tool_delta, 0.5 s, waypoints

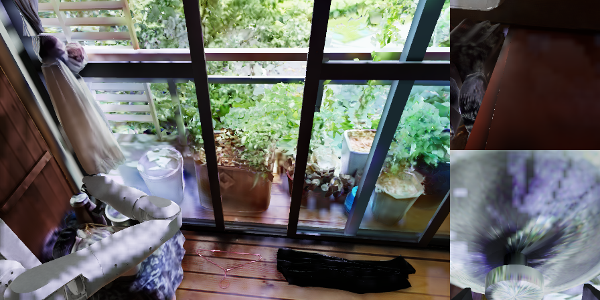R -594 1155 952, 12 94 31, -93 0 37, 61. L -1001 862 578, -1 100 -2, -100 -1 6, 89. Camera 1707, -4 67 74, 100 7 0

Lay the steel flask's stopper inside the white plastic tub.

R527542421501499501527
